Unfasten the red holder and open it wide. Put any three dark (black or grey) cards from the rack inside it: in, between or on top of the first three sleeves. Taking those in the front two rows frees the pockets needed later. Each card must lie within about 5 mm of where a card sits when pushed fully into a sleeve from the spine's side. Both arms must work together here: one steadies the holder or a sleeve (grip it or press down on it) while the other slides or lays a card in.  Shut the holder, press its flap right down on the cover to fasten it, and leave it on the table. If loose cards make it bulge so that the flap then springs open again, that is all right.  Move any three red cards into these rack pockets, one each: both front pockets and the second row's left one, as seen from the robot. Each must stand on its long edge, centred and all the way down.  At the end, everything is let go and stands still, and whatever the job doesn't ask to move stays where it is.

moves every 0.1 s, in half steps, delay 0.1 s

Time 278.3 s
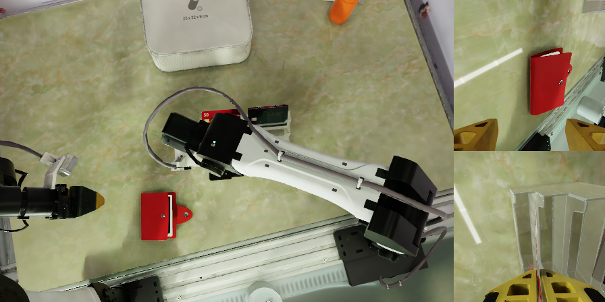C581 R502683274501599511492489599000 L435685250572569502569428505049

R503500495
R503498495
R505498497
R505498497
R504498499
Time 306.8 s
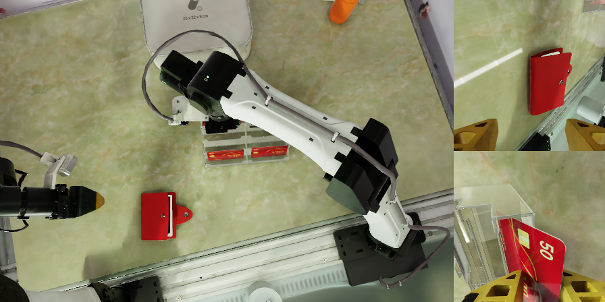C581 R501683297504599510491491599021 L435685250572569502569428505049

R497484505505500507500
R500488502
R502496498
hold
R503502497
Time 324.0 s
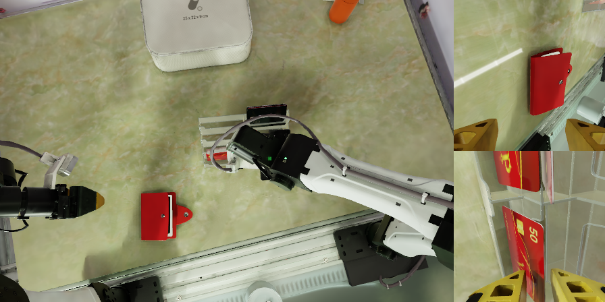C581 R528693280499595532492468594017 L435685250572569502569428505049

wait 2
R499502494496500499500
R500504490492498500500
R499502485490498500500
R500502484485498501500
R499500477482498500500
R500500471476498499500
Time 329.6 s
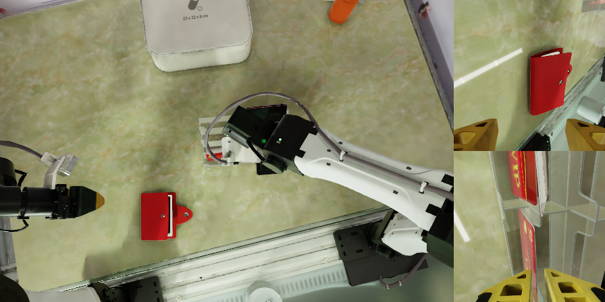C581 R525688279498598517492483598007 L435685250572569502569428505049

R456474469497502495500
R453494471496504491500
R460506479494508488500
R466504488496508491500
R465502490499508494500
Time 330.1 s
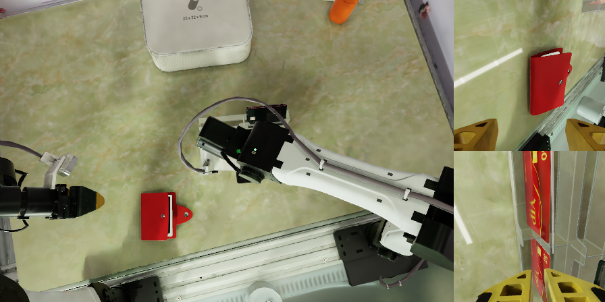C581 R513684274497599516489484598007 L435685250572569502569428505049

R473502494499508494500
R468504495499508494500
R472506496499506494500
R486504499499506494500
R490502500501506494500
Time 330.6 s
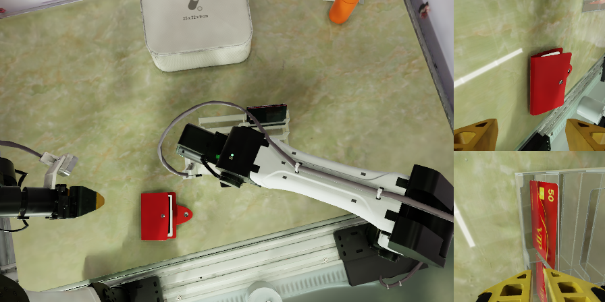C581 R506685272497599516490484598007 L435685250572569502569428505049

R490502500501504494500
R484504498501504494500
R484506498499504494500
R484506500499504494500
R487504501501504494500
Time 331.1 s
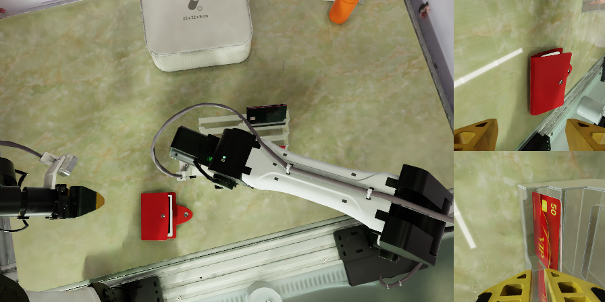C581 R504686272497599516490484598007 L435685250572569502569428505049

R494502501501504494500
R498502500501504494500
R500502502501504494500
R502502502501504494500
R502502502499504494500
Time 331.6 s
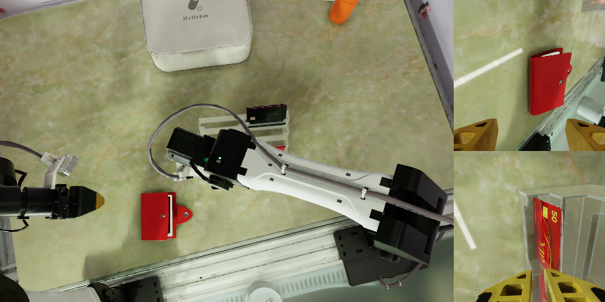C581 R502686271497599516490484598007 L435685250572569502569428505049

R502502502499504494500
hold
hold
hold
hold
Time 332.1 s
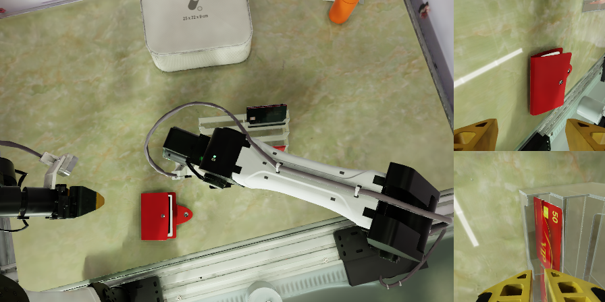C581 R502686271500599514492486599007 L435685250572569502569428505049

hold
hold
hold
hold
hold
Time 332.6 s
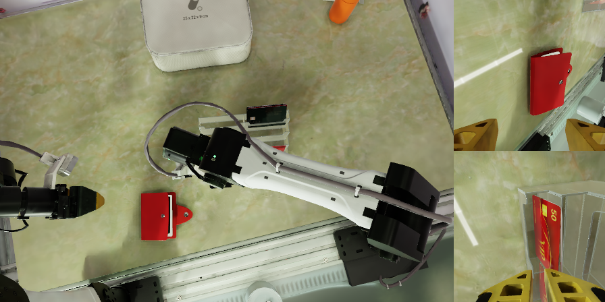C581 R503686272501599515492485599007 L435685250572569502569428505049

R498506508
R498512516
R497510524
R497506532
R494500536
R497498542
R497498542
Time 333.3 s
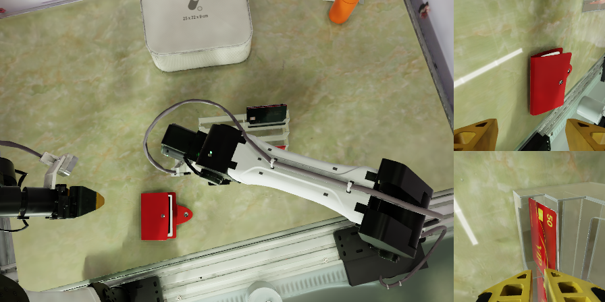C581 R502687274502599515492485599007 L435685250572569502569428505049

R499502539
R502504529
R502502519
R500486508506496501500
R502470502510496502500
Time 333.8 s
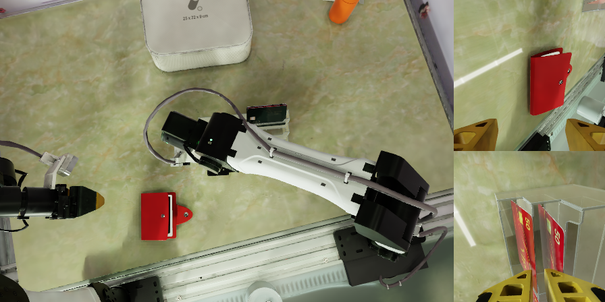C581 R501688278501599515493485599007 L435685250572569502569428505049

R505450489516498504500
R507430477520498504500
R510408455521498507540
R515392444523500509540
R520398449521504509524
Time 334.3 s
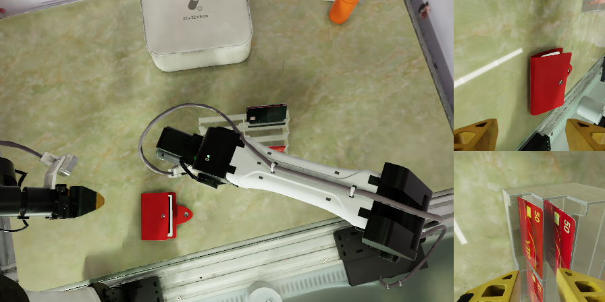C581 R501682273502597523489477597036 L435685250572569502569428505049

R522414456519506508500
R519440478513508507500
R517456496509506506500
R513464505506506508500
R510466509506504508500
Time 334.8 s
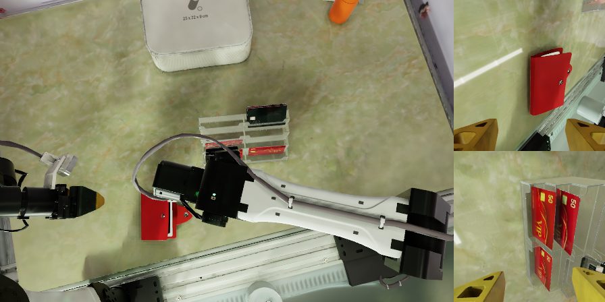C581 R503674265502595530489470595049 L435685250572569502569428505049

R508466508504504509500
R507466506504504509500
R507470506504502509500
R505480503503502505500
R503494503
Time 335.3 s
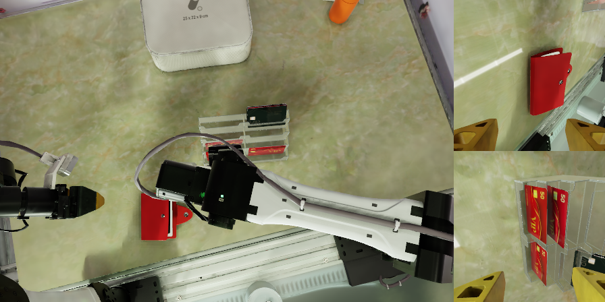C581 R503670266499595532491468594049 L435685250572569502569428505049

R502504500
R500508500
R498506500
R498506502
R498506502
R498506500
R498506500
R498506500
R498506502
R498506502
R498506500
R498506500
R500506500
hold
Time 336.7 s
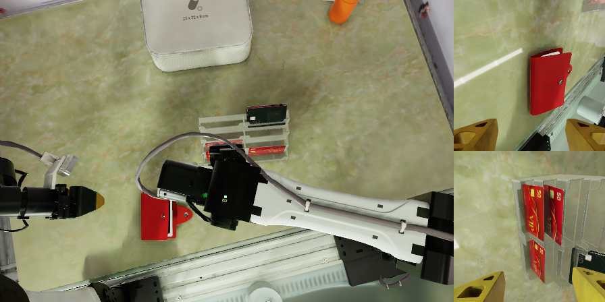C581 R504669266499594533492467594049 L435685250572569502569428505049

hold
hold
R498512518494500501470
R497522538485498501470
R493534556477498503484
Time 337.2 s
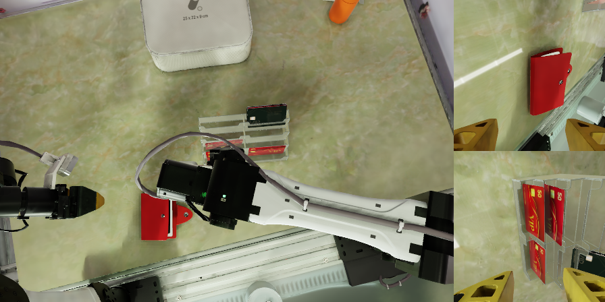C581 R504670267500595532492468594028 L435685250572569502569428505049

R487538559472494506500
R480532545473492508500
R476530525473488510500
R474526515475486513500
R477526511475488513500
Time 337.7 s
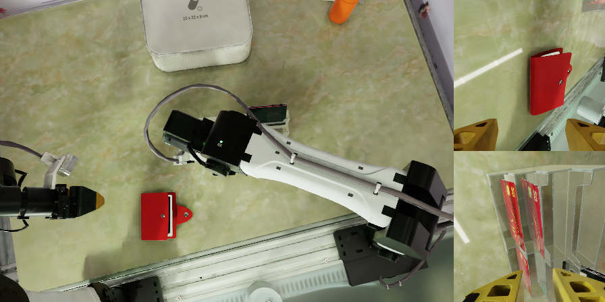C581 R505677279503598521495479598020 L435685250572569502569428505049

R478520507479490512500
R478518505479490512500
R479516501481490512500
R481516502481492512500
R483516502481492510500
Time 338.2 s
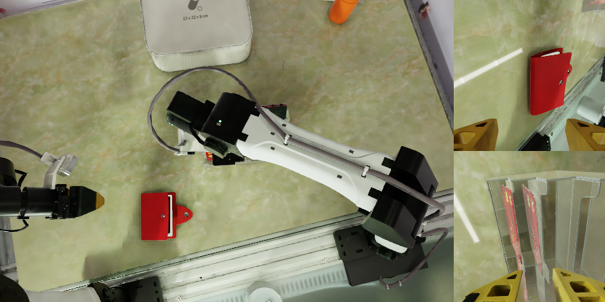C581 R505681281501599511493489599020 L435685250572569502569428505049

R481516504481492510500
R484512500483492511500
R487508495488494509500
R487504493490494508500
R487502493490494508500
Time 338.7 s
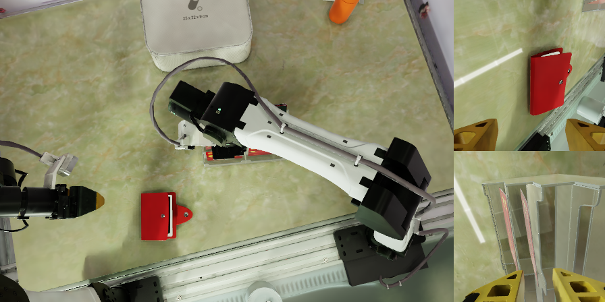C581 R504683283500600505493495600020 L435685250572569502569428505049

R487502493492494508500
R487502493492494508500
R491502496494496507500
R492502498495498505500
R496502499
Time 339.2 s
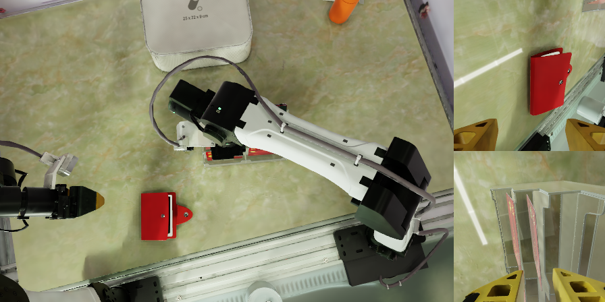C581 R503683282497600502491498600020 L435685250572569502569428505049

hold
hold
hold
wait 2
R502508500500500498495
R500516502500500498495
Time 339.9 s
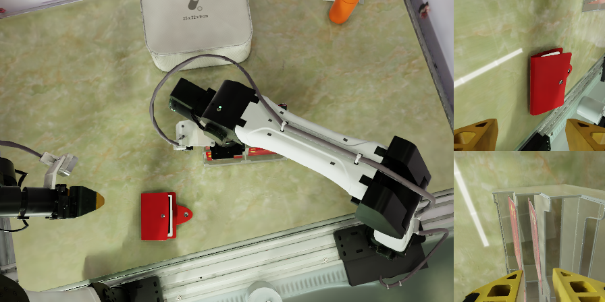C581 R502683282496600501491499600019 L435685250572569502569428505049

R500524502
R502528500
R504532499
R509534498501498496500
R509528498
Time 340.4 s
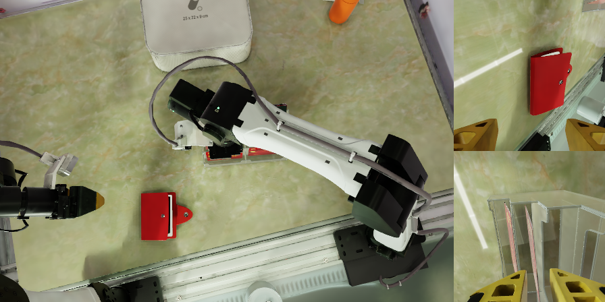C581 R501686283495600502491498600015 L435685250572569502569428505049

R509520498
R509514498
R511512496
R512512494499500496484
R512510494499500496484
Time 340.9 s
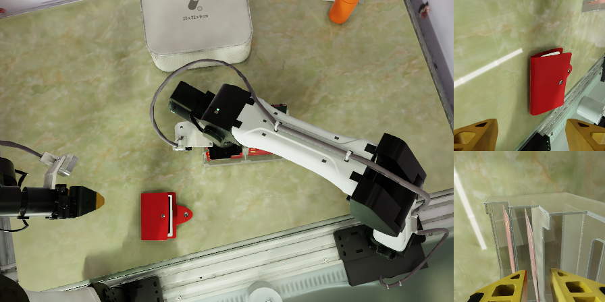C581 R501688283495600501490498600009 L435685250572569502569428505049

R507504495
R505504495
R505504495
R505504495
R505502495
R505498495
R505494495
R505490495
R506488493501502494500
R504486493502502492500
R504484491502504490500
R505480495503506488500
